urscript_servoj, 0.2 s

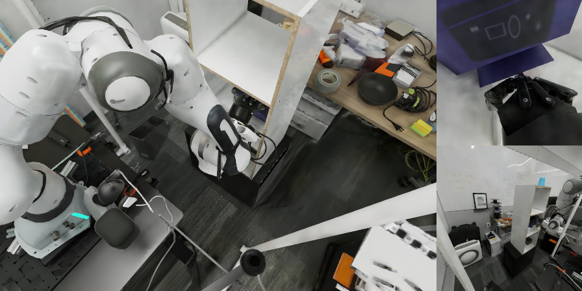R joints -17 51 -11 -119 150 75 -151, 674 -181 155, 93 17 32, -26 92 28, 0. Camera 131 -477 877, 34 30 -89, 65 -76 0
servoj([-0.2986, 0.8938, -0.1961, -2.0733, 2.6241, 1.3048, -2.6296])
rq_move(254)

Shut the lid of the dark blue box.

servoj([-0.2557, 0.8110, -0.2443, -2.1330, 2.5734, 1.5062, -2.6472])
rq_move(255)
